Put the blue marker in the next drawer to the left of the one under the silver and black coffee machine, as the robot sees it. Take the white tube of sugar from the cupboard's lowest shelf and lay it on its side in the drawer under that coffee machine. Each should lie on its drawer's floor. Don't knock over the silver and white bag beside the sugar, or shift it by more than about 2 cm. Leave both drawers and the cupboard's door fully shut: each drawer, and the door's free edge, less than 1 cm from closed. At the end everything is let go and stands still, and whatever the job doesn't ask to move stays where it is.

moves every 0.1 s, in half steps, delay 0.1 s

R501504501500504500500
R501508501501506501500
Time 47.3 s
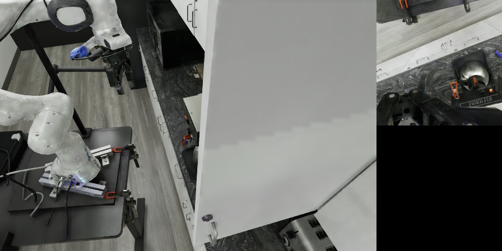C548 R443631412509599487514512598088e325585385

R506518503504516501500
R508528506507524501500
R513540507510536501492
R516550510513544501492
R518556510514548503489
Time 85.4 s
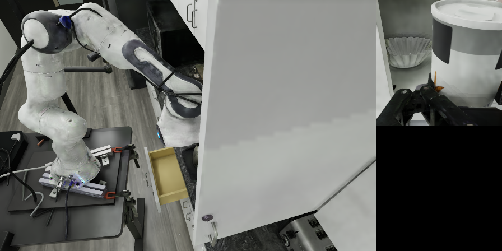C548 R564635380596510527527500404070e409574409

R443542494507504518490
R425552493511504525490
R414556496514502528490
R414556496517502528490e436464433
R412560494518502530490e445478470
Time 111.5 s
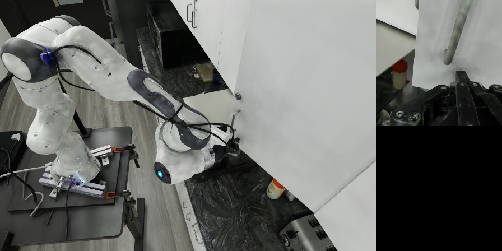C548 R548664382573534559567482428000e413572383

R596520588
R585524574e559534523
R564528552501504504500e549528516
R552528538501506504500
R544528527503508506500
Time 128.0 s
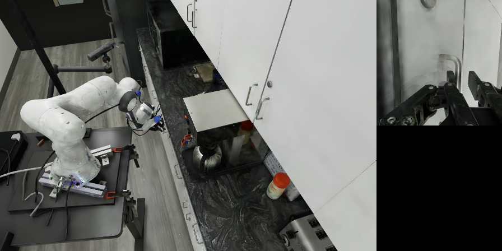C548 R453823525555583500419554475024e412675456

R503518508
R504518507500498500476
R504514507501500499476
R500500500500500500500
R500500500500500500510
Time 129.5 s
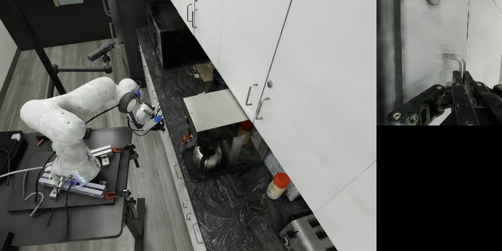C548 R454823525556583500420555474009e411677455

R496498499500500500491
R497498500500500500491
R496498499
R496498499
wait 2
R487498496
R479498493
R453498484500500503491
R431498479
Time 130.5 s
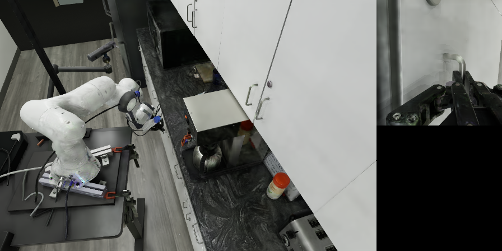C548 R452823525556583501420554474009e411675456

R412496472499502504491
R400496467497502506491
R410496472
R410496472499500504491
R408496470499500504491
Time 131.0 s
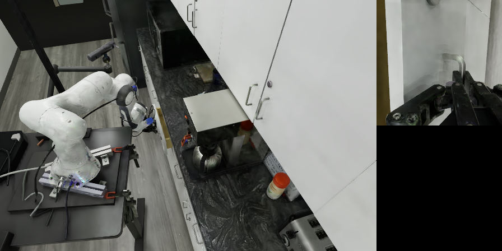C548 R438823520554584500419552474009e408670460

R421496474e465470521
R418494474499502504491e462470521
R414494473
R425494476499502504491
R421494474
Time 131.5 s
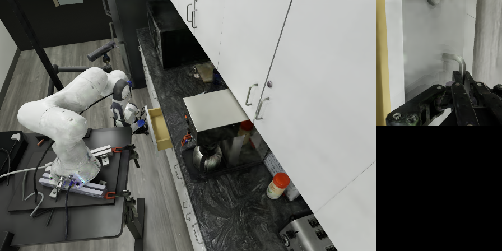C548 R423824516552586501418550474009e402665463

R417494473497502506491
R429494477
R442494482
R465494487
R483494494
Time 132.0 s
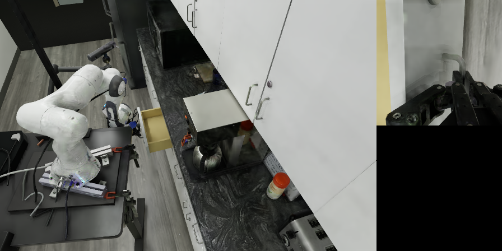C548 R410824512549587501416548473009e397662465

R497492497497502500517
R503492500499502499517
R503492500499502499517
R504494504500504500508
R507498507
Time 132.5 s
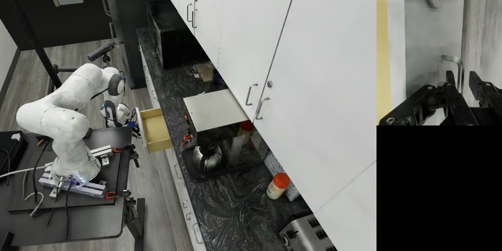C548 R408823510549587500416547473026e396661465

R506502506
R506504503
R506506503
R506506503
R504506504
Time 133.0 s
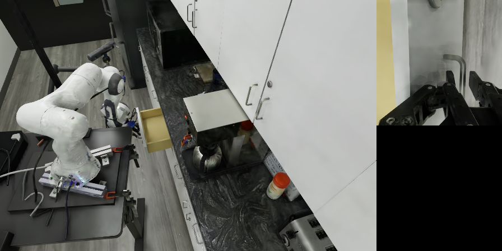C548 R408822511549587499416547474026e396660465

R503506503
R497504503
R492500500499498501500
R484488496496498510500
R477476491496498518500
R473448484491498528500
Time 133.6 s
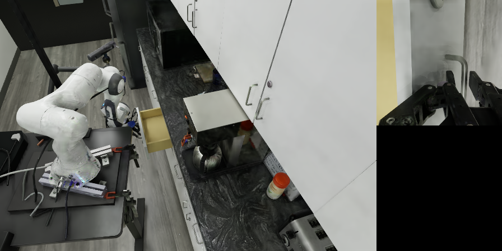C548 R408822511548588499415546474026e398659465

R475420477489498534500
R479382470486498534500
R482356465484498530500
R497348460483502525505
R513348456484506521505
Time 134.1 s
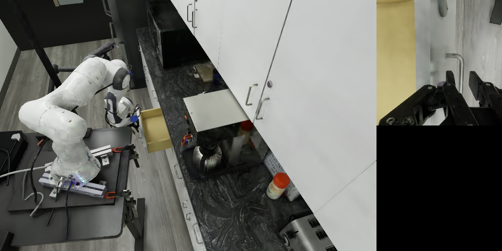C548 R406809509533594492409530472027e408647463

R538374456487510516506
R558400456490514513500
R567422459490516510500
R571436466491516508500e545442458
R571442472493516507500
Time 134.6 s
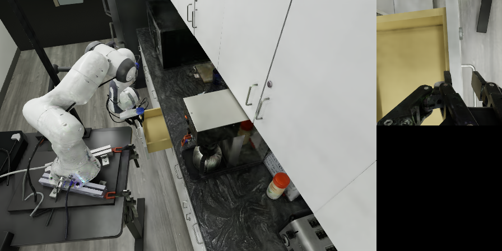C548 R417790505523596484404519480033e419630456

R571444477494518506500
R551454483496512504500
R552454485497512506500
R555452485496514507500
R566448485494516506500
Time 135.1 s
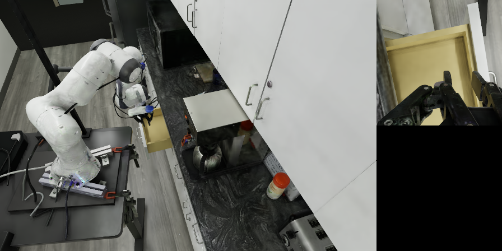C548 R431784502517596479402515491033e427625449

R554456489496512504500
R559456492497514503506
R562456492496514504506
R572454493496518504500
R557460497497512503500
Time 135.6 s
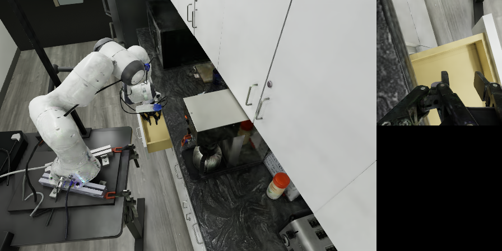C548 R444777500511596475401512502039e432622443

R562464494499516501500
R566468490499520501500
R566470490500520500500
R576476486501524496500
R582482483503530494500
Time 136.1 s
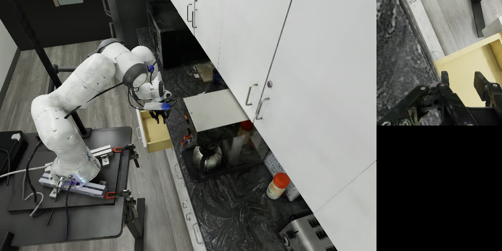C548 R457772498507596473402511515039e437620438

R566488485503526494500
R572492482503530492505
R575496482503534489505
R561500487504528490500
R569502487504530490500
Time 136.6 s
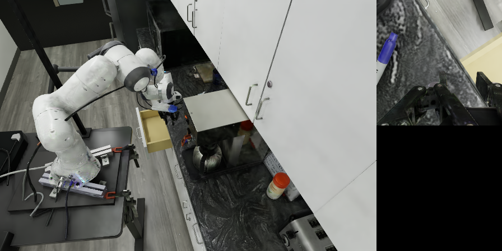C548 R471771493505596474406514532044e440621434

R575504487506534489500
R565506492507530490500
R571510492507532490500
R569512493507532490500
R565512494507530490500
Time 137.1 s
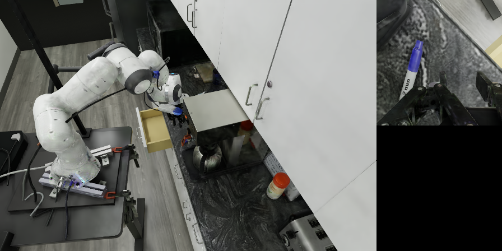C548 R484770488506596474414518548044e442622432

R559512497509528492505
R551512500509524492505
R542510503507520493500
R537510506506516494500
R531508506506514494500
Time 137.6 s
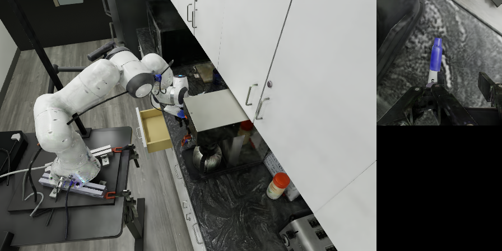C548 R494771485506597476423520561049e445624430

R527508507506512494500
R525508506504512496500
R523508506504512496500
R524508504503512494500e499512507
R521508504503510494500
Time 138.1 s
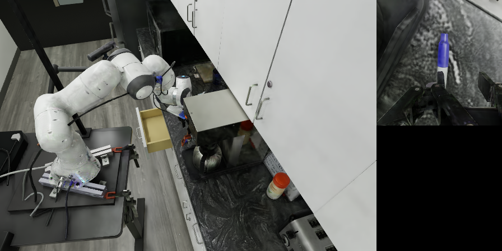C548 R498771485506597477427520566049e445625429

R516508507503506494500
R510508510503504494500
R507508513
R506506511
R506506511
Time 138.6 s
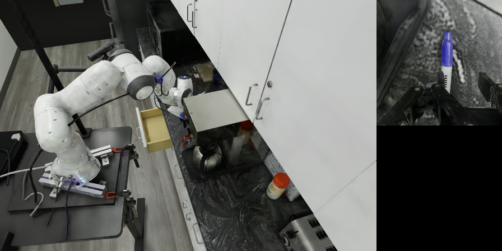C548 R499771484506597477429520568049e446626429

R506506508
R504504507
R503502503
hold
hold
